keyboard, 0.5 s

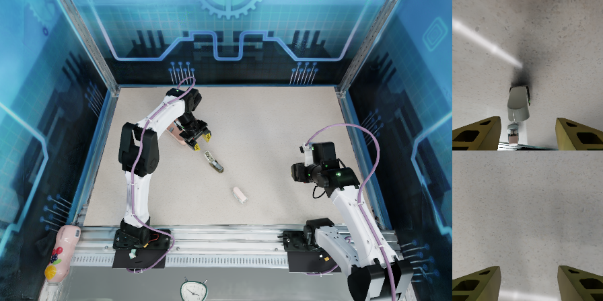R 274 809 387, -8 85 52, 99 2 13, 42. L -97 855 527, 34 92 -20, 71 -11 70, 41. Camera 944, 0 86 50, 100 0 0

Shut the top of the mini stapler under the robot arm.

L> d2 f3 w2 k1 q1
